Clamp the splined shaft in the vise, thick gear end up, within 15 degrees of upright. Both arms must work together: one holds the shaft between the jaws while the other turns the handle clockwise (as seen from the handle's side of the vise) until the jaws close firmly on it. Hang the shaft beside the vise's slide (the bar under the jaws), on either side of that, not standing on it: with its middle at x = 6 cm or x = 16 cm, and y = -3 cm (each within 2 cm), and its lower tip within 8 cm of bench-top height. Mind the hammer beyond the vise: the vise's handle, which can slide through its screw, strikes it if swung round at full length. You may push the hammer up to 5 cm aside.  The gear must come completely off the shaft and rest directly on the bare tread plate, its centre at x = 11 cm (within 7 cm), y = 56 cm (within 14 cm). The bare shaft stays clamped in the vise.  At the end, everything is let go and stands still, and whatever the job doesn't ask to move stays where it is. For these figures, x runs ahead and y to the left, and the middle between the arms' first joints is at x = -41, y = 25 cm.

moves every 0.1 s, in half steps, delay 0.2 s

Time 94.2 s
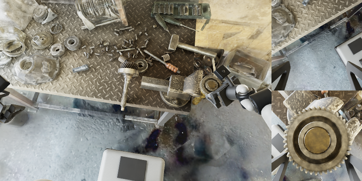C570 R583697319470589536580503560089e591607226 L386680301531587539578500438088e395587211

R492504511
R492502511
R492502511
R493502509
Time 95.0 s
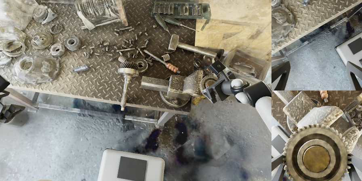C570 R579697323471589535580503559091e590609230 L386680301531587539578500438088e395587211

hold
hold
R500502500500502500460
R500502502500502500460
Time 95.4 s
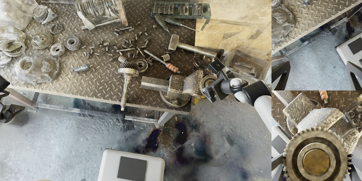C570 R579697323471589535580503560091e590609230 L386680301531587539578500438088e395587211

R500500502500502500460
hold
hold
R500494502
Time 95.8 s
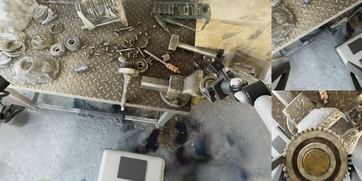C570 R579697323471589535581503559090e590609230 L386680301531587539578500438088e395587211

R500490502
R500488500
R500482502
R502478502
R502474502
R503468504
R505464503
R505460503
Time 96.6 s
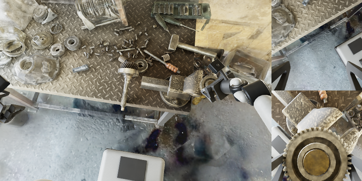C570 R579697323472589535581503558090e590609230 L386680301531587539578500438088e395587211

R505456503
R505452503
R503448506
R503444506
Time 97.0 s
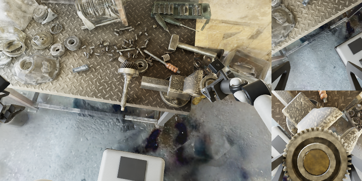C570 R579696323472590535581503558090e590609230 L386680301531587539578500438088e395587211

R503440506
R503436506
R505438505
R505466503
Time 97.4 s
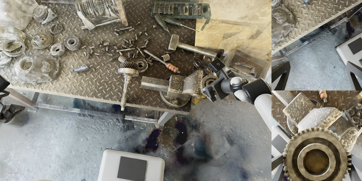C570 R579691323472589534581504558090e590608230 L386680301531587539578500438088e395587211

R502476498
R502468500
R502462502
R504456501
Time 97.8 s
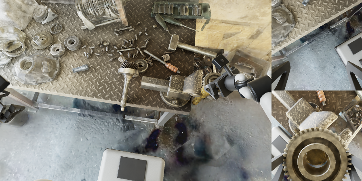C570 R580688323472589535581503558090e589605228 L386680301531587539578500438088e395587211

R503454504
R503462504
R503472506
R500480502
